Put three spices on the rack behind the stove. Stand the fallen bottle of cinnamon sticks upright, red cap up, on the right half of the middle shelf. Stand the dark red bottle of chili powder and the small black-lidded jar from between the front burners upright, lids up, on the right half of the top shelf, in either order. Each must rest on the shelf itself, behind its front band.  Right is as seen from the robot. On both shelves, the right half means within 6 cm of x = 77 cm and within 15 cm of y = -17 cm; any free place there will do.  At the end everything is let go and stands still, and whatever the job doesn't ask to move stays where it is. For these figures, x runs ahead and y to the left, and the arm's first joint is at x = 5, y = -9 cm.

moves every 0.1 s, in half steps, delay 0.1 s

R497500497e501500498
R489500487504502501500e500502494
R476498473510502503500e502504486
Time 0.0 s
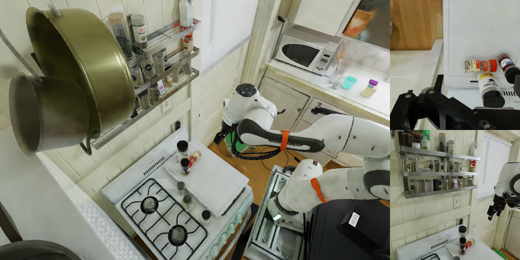C551 R534700401487598515433502426087e645635328

R461498452515506504500e502506478
R449500435521508508500e504510468
R442504416527510509500e510516457
R442508401532510513500e515522446
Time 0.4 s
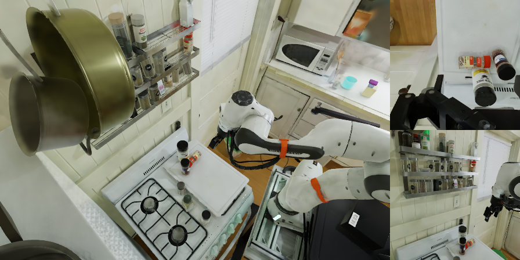C551 R527700394486597520432506427087e644635326

R443512389537510516500e521528437
R446518380540512521500e525534430
R451528373541512524500e529542425
R459538369542510528500e530548419
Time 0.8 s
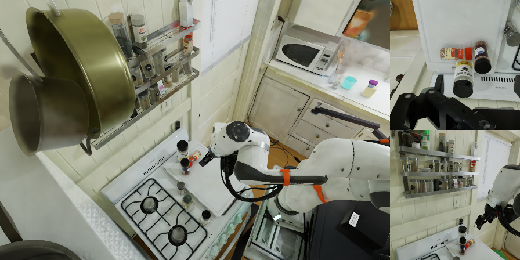C551 R516702375480591535429511431087e645638319

R465552368541508532500e533554416
R474564373541506534500e534560414
R485576380540504538500e536566414
R493586388538502537500e536572414
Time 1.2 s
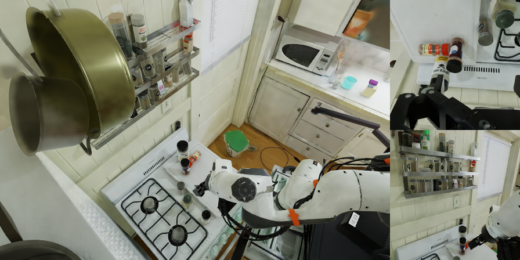C551 R509711350468580550426512434087e648643310

R502594399533500538500e537578417
R509602413531498537500e538582419
R517606428527494536500e539584426
R521608444526492536500e537586431
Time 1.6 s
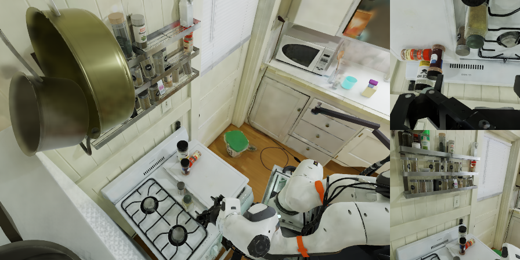C551 R509728329455567559425509434087e652652300

R526608459522492533500e537586440
R528602474519490530500e535584445
R527596485515490527500e532580451
R524584494512490524500e530574458
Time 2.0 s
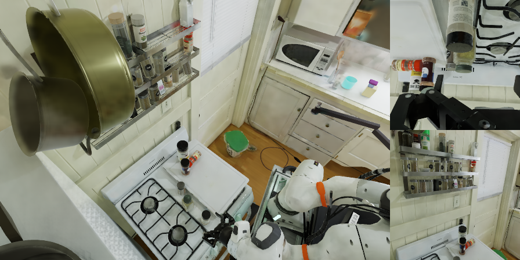C551 R515747320444555562428504431087e657661293

R522574502511490520500e524568465
R517560507508492517500e520558470
R510544509507494514500e515548475
R500526508506494510500e510538480
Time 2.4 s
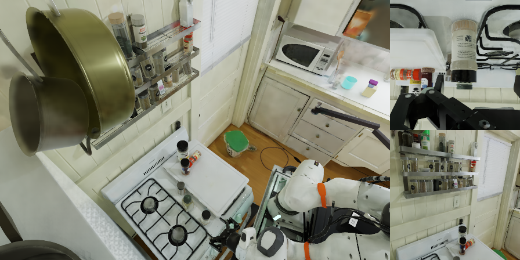C551 R521760319438549561430501428087e660668290

R492510506504496507500e504528485
R488500505503498505500
R486498505
R489498503
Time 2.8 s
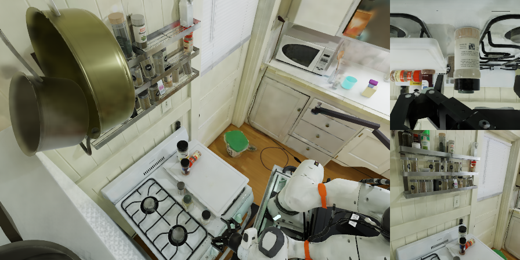C551 R522763319436547561431501427087e661671289

R489498501
R489498501
R492498500
R494498498
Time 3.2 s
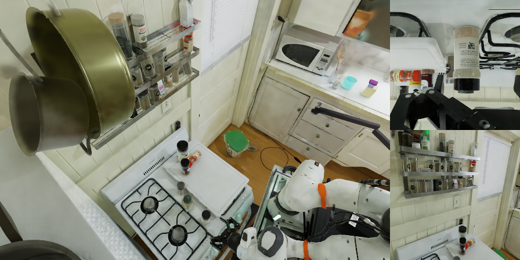C551 R521763320436546561431500427087e661672288

R497498497
R499498496
hold
hold
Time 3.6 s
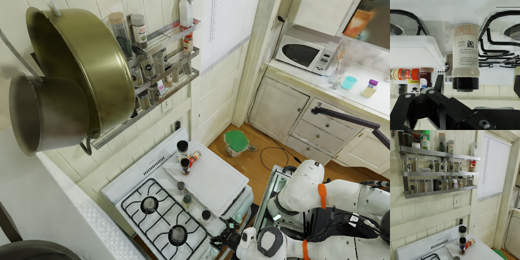C551 R520762320435545561432500427087e661673287

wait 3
R496508522
R491516541
R480524552
R475526555
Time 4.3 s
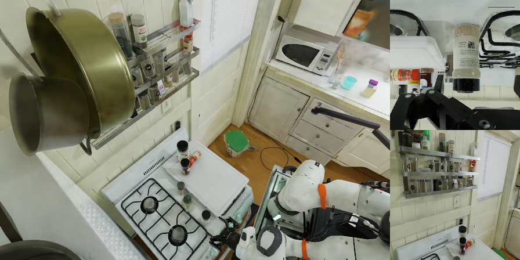C551 R519763322435545561432500427087e659673286

R473522547
R476516535
R479512525
R483510516
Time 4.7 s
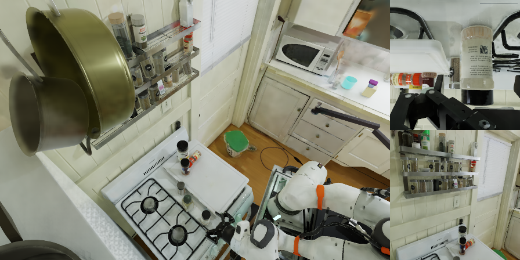C551 R516767329436546562431501428087e653676281

R484508512
R485508510
R483508510
R483508510
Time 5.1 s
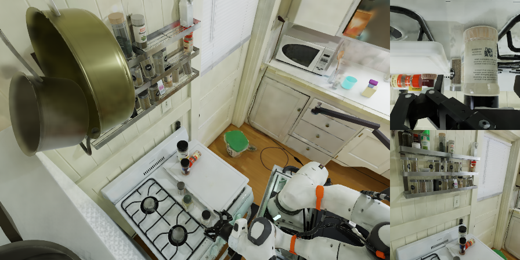C551 R514768331436546562431501428087e650678278

R486506507
R489502503
R492500500
R495500497499498502460
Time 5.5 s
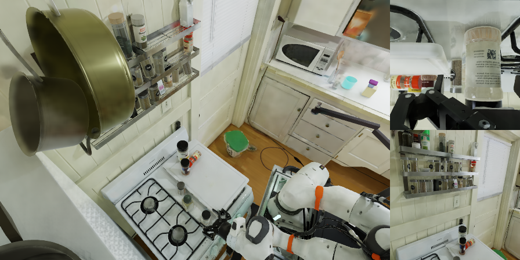C551 R513769332436546562431501428087e648679277

R495500497499498502460
R495500497499498502460
R496498499499498502460
R496498499499498502460
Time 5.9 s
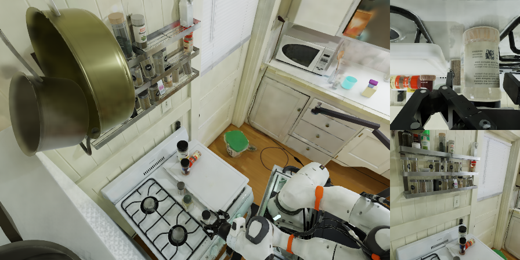C551 R512769332435546561431501427061e648680277

R498500499499500502460
R499500502500500500460
R501500502500500500460
R502500501500500500460
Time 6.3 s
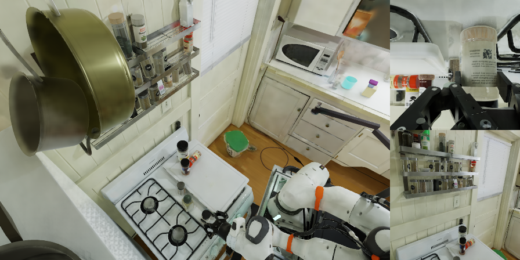C551 R512769332435545561432500427047e649680277

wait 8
R502466501
R502430501
R500384506
R503354513
R507348527502502494490
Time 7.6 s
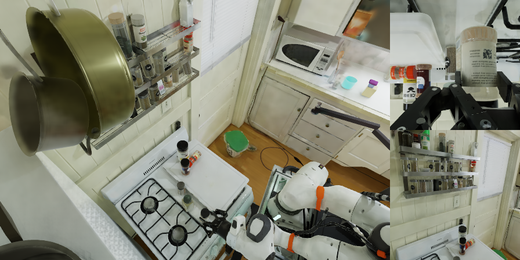C551 R510759332433543560432497426047e652678279

R510354540501502490490
R505364557501502488490
R500370570501502488490
R494376583501502488490
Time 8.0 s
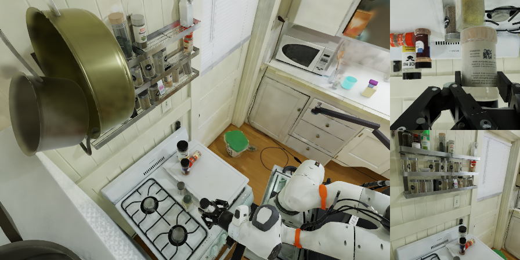C551 R508734336431541560433496426047e660670288

R490380592503502490490
R487382596503502490490
R482382597503500490490
R478378596505500491490
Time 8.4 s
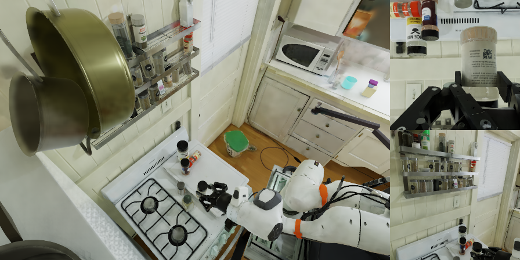C551 R506714347432541561433497426047e660665293

R472374596504500493490
R468374595504500493490
R466376596502498492490e455428544
R465378598500498492490e455422552
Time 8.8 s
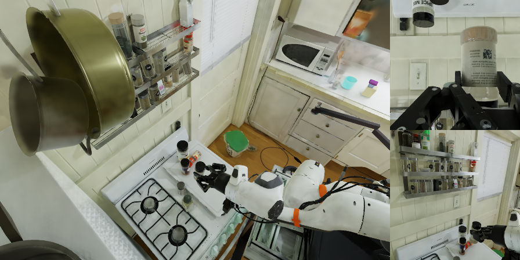C551 R503694360432539562432498426047e658660295

R465380600500498492490
R465382600499498489490
R464382602501498490490
R465384605501500490490
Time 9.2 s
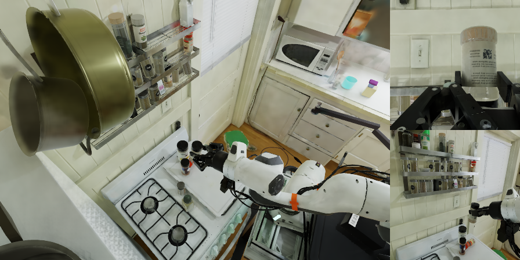C551 R499673371430537561434497425047e654652301

R467384607501500488490
R468384610501502488490
R468384610499502487490
R468386610499500487490
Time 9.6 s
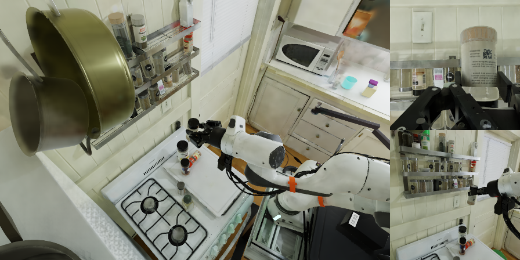C551 R496652383429534561434498425047e650645308

R467388607499500487490
R467390605497498487490
R466392603497498487490
R464392602495498486490
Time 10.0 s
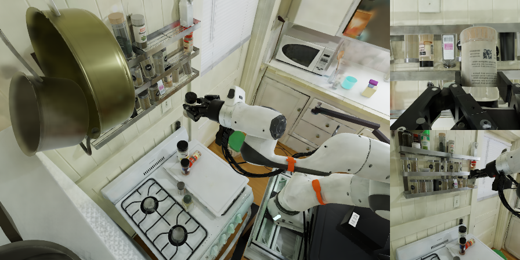C551 R494631396429532562434499425047e645639317

R464392602495498486490
R462394604495498486490
R461394606497496489490
R459396607497496489490
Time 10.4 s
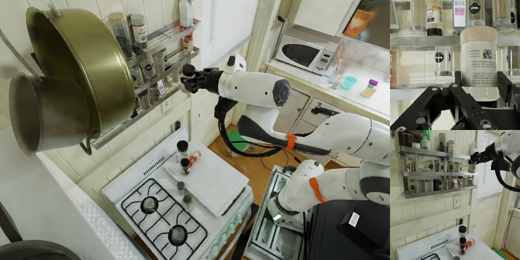C551 R492609408429531563434499425047e638634327

R457396606497496487490
R455396606495496486490
R453394605495496486490
R451410597495496486490
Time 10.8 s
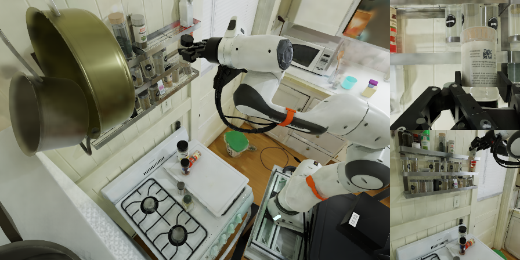C551 R491589420428530563434499425047e629630336

R451426588497494487490
R453466566497494487490
R458498549497494487490
R464522534495496486490
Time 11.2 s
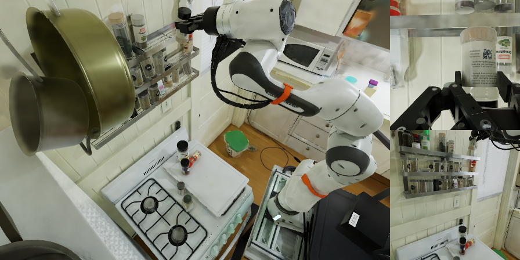C551 R489574429428529563434499425047e619629345

R470534525495496486490
R477538523495496486490
R480540521495496486490
R482534520497496489490
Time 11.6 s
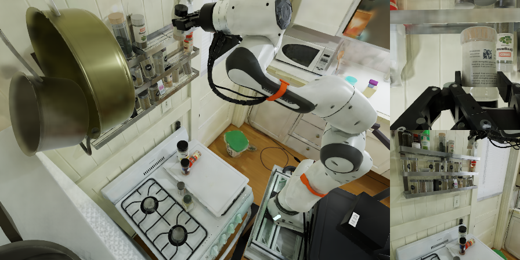C551 R487574430428531562434500425047e616629347

R488522515498498493490
R494510509
hold
R503498497
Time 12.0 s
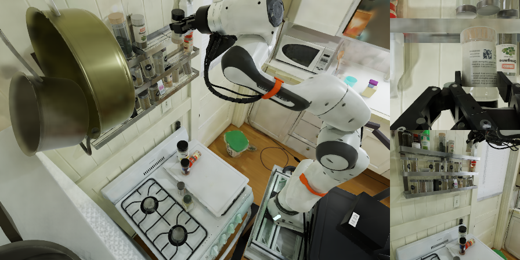C551 R484577433429534561435502424047e613629349

R505498495
R505500497
R504502499
R504502499
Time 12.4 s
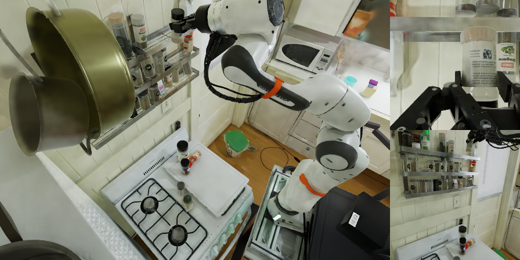C551 R484577432429534561435502424047e613629349

R504502499
R504502499
R504502499
R504504499
R502504499
R502504499
R502506499
R502504501
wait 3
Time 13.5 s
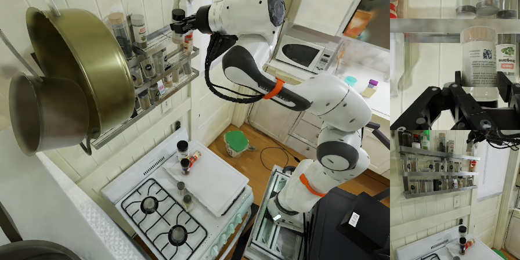C551 R485577432429535561435502424047e614629349

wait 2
R478498521
R454498539
R432498558
R416494575
R423490564
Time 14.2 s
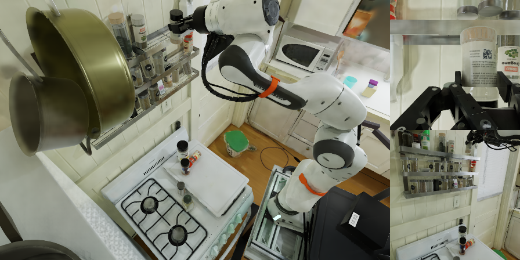C551 R481579436429535561435501424047e610629351

R425488563
R433486555502498499490
R441486550
R452486539
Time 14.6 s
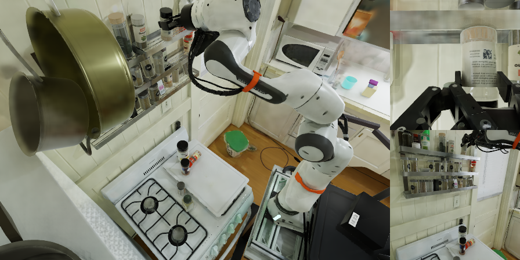C551 R473580444429536561435500424047e600632358

R463498529499498498490
R471508521497498495490
R477512515497498495490
R483510510
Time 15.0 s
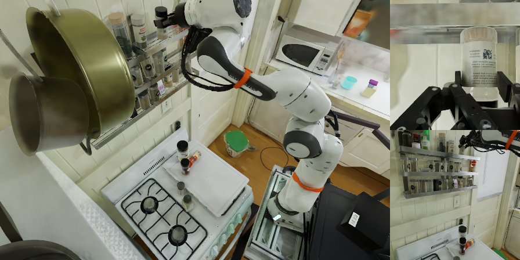C551 R468581448430537561434500424047e594634363

R485510508499498496490
R488512507500498494490
R488514505498498493490
R488516505498498493490
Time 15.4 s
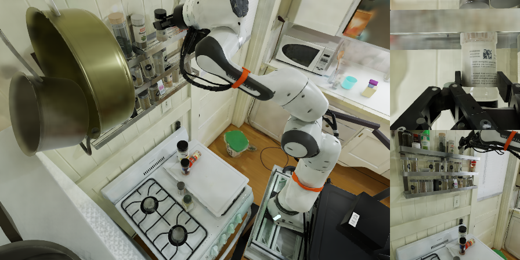C551 R468584448431540560434500425047e592635363

R488512505499496496490
R488508505
R488508505
R488508505
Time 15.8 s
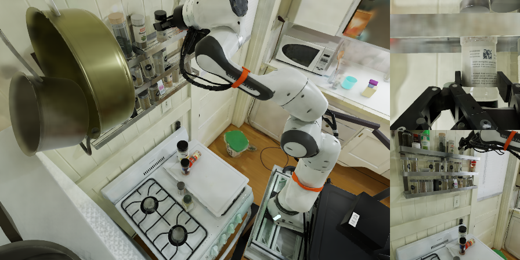C551 R468584449431541560435500424047e592635364

R488508505
R488508505
R489508503
R491508502
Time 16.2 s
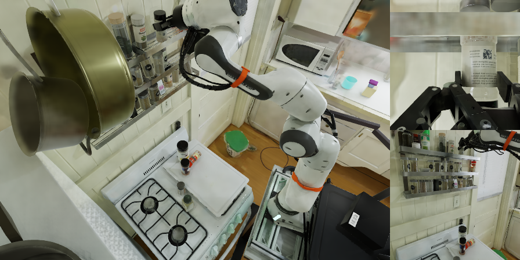C551 R467584449431541559435501424047e591636364

R494508500
R496508501
R498508499
R498508499
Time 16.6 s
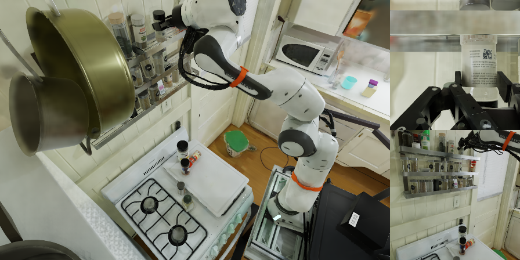C551 R466584449430541559436501423047e591636365

R498508499
R498508499499502498516
R498508499499502498516
R498508499499502498516
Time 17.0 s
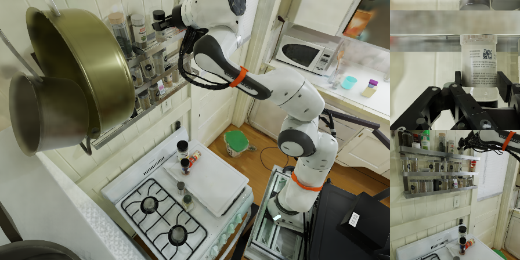C551 R466585449431541559436501424050e590636365

R500498500500500500510
R505488497
R507482496
R507484496
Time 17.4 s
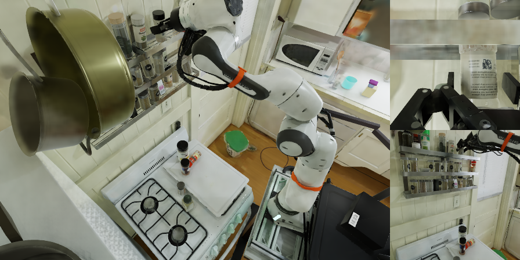C551 R465587450431543558436501423063e590637365

R505490497
R504496499
hold
hold
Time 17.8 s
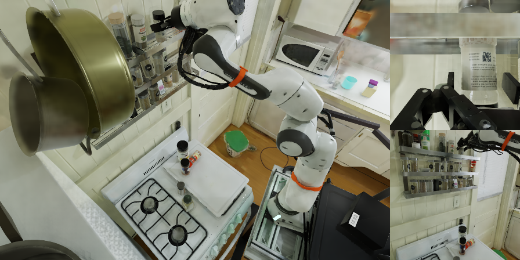C551 R466585449431542559436501423063e590636365

hold
R524500480
R548502461
R550502460
R564508447
R570516440
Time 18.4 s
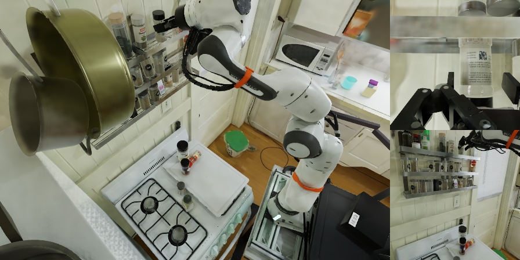C551 R470584445431542559436502423063e595634362

R568524442
R560550446498504501500
R551576450496506501500
R542596453496508501500
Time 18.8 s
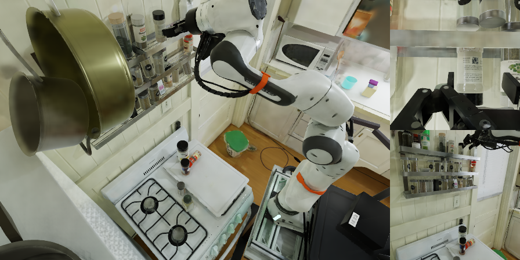C551 R478585438431543558436502423063e607630353

R534608457496508499507
R531610463496508499507
R528608464498508501505
R525582476499508502500
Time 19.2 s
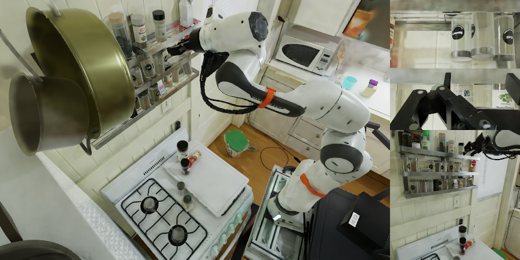C551 R482599431433546559435502424070e617629346

R525580476499508502500
R523582475499508502500
R522588471499508504500
R519572476499506504500
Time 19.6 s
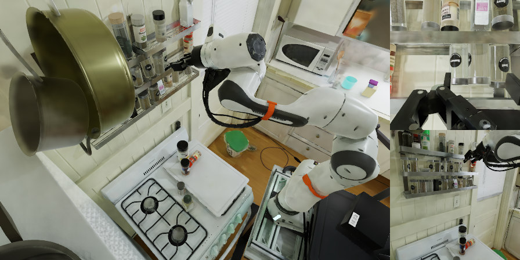C551 R484612427436548559433502426070e623629341

R521572477499506504507
R521574477499508504507
R522582473499508504505
R518566478499508504500
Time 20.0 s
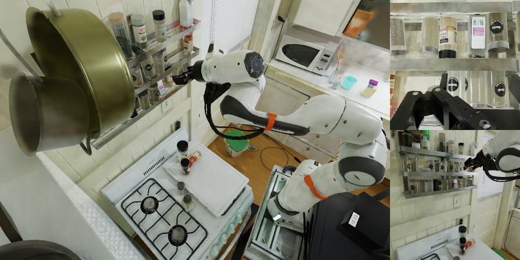C551 R485623424437550560432501427077e627630337

R519568476499506504500
R519570476501508504500
R519580474501508504500
R516564479501506504500
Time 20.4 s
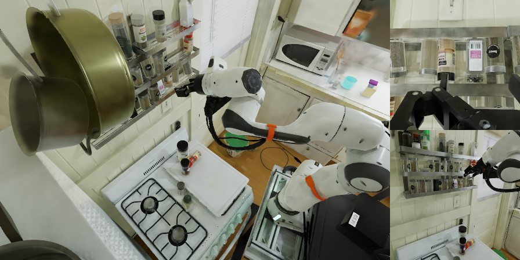C551 R487635420440552560430501429077e630631333

R516566478501506504505
R517566476501506504505
R516576473500506506505
R515560477500506506500
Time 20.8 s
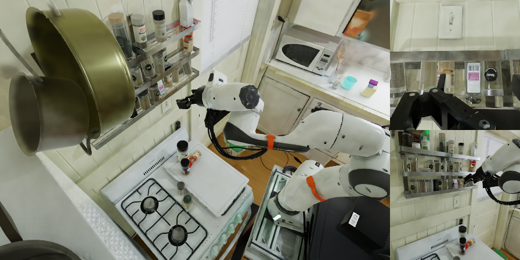C551 R489647416441553561429502430082e632632329

R515564477502506507500e508512456
R515564477502506507500
R514574473502506507500
R512558478502506507500
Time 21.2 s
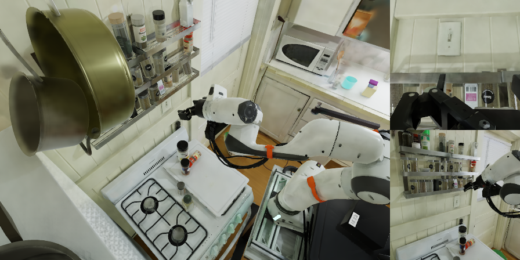C551 R490658412443554562427501431082e633633325

R513560476502506507500
R513562476502506507500
R512572472502506507500
R510556478502504507500
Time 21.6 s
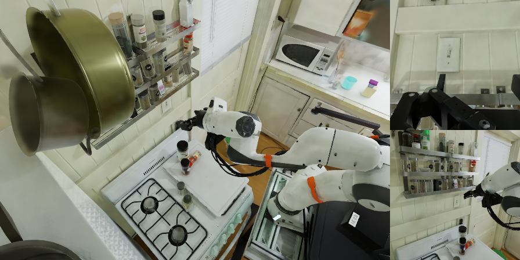C551 R491670408444554563426502433082e633634321

R510558478504504507505
R509558475504504509505
R507568473504504509500
R506554477504504509500
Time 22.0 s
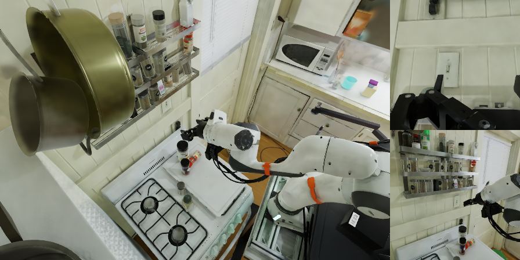C551 R492682405445554564425502434087e631635316

R506556477504504509500
R505558474506504510500
R504566470506504510500
R504552476506504510500
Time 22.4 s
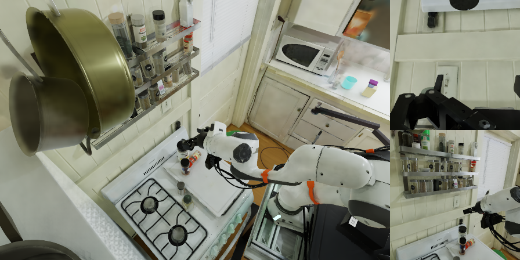C551 R493693401446554565424502435087e628638311

R504552476506504510500
R502554476506502510500
R500564471506502510500
R500550475506502510500
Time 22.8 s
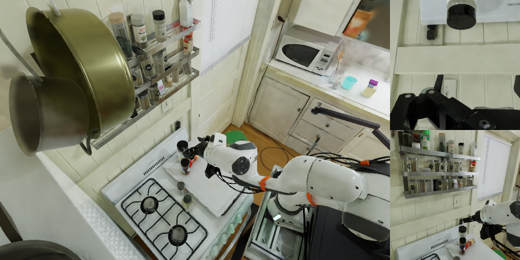C551 R494705397447553566423502436087e623641304

R500552475508502510500
R499554473507502512500
R498564468507502512500
R497548474508502510500
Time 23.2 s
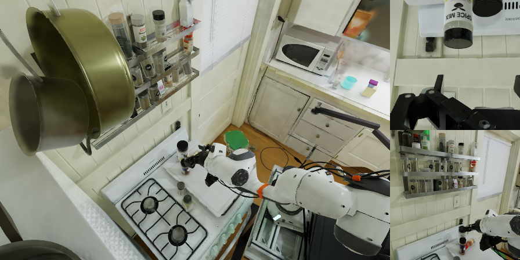C551 R495716393447551567422502437087e617647296

R496550478508502510500
R492552477505502512500
R489564472505502514500
R487548478505500512500
